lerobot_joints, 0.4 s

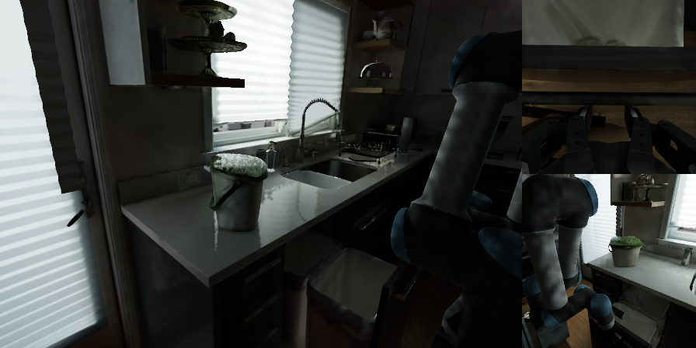R joints -268 -66 152 -175 -76 -96, 202 -286 -78, 23 3 -97, 13 -99 0, 38. Camera -34 624 479, 75 -59 -30, -62 -79 3
{"j1.pos": -268.1, "j2.pos": -66.0, "j3.pos": 152.4, "j4.pos": -175.2, "j5.pos": -76.5, "j6.pos": -95.6, "grip.pos": 45}

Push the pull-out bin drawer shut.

{"j1.pos": -263.2, "j2.pos": -64.7, "j3.pos": 150.9, "j4.pos": -175.9, "j5.pos": -75.4, "j6.pos": -91.3, "grip.pos": 45}
